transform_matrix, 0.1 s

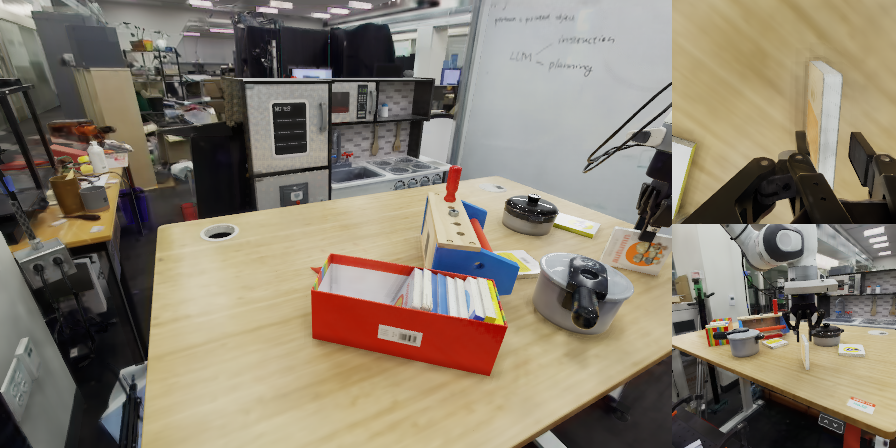R 433 -221 90, -2 1 -100, -55 83 1, 36. Camera 249 639 392, 77 -46 -45, -51 -86 2
matrix: -0.833 -0.552 -0.017 0.433 -0.553 0.833 0.006 -0.221 0.011 0.015 -1.000 0.090; gripper: 0.036

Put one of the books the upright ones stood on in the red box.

matrix: -0.833 -0.553 -0.002 0.431 -0.553 0.833 -0.002 -0.222 0.002 -0.001 -1.000 0.087
